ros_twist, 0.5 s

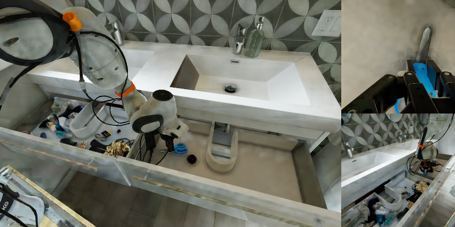R 501 -243 -250, 0 0 -100, 78 63 0, 23. Camera 125 -499 450, 60 37 -71, 48 -88 -6

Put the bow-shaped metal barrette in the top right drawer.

twist: {linear: {x: -0.004, y: 0.015, z: 0.147}, angular: {x: 0.01, y: 0.03, z: -0.16}}
gripper: {position: 0.039}
